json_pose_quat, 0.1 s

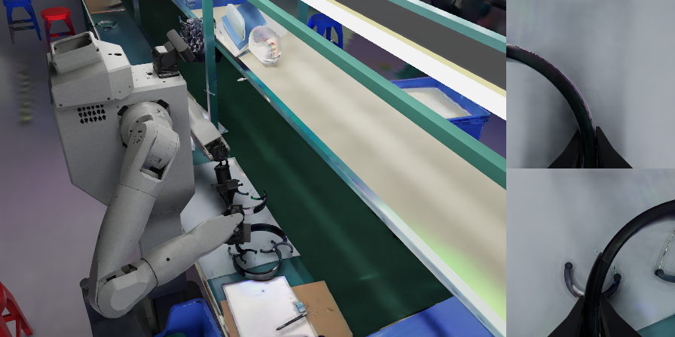R 251 -183 91, 20 48 -85, 92 -39 0, 12. L 302 44 70, 1 -47 -88, -100 -4 1, 12. Camera -184 -1433 1304, 31 77 -56, 93 -37 0
{"right": {"position": [0.251, -0.183, 0.091], "rotation": [0.151, -0.802, -0.532, -0.225], "gripper": 0.012}, "left": {"position": [0.302, 0.044, 0.070], "rotation": [0.170, 0.700, -0.671, 0.173], "gripper": 0.012}}

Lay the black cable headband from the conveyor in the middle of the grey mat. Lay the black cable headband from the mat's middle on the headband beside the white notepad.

{"right": {"position": [0.252, -0.188, 0.092], "rotation": [0.145, -0.804, -0.531, -0.225], "gripper": 0.000}, "left": {"position": [0.284, 0.038, 0.069], "rotation": [0.177, 0.689, -0.682, 0.168], "gripper": 0.000}}
